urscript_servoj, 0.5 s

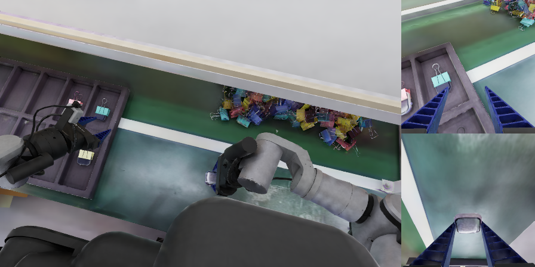R joints -54 -35 65 -106 -60 72 68, 263 16 57, -4 25 -97, -99 -15 0, 45. L joints 19 77 -17 -96 -18 -14 12, 340 413 80, 71 -33 -63, -41 -91 1, 67. Camera 130 26 876, 31 8 -95, 25 -97 0
servoj([-0.9488, -0.6110, 1.1364, -1.8527, -1.0386, 1.2560, 1.1834]) # right
rq_move(143) # right
servoj([0.3368, 1.3450, -0.2928, -1.6767, -0.3221, -0.2459, 0.2138]) # left
rq_move(91) # left

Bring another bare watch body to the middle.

servoj([-0.9038, -0.5288, 1.1757, -1.7092, -0.9816, 1.1845, 1.1060]) # right
rq_move(255) # right
servoj([0.3011, 1.3530, -0.3660, -1.7628, -0.3868, -0.2836, 0.2682]) # left
rq_move(89) # left
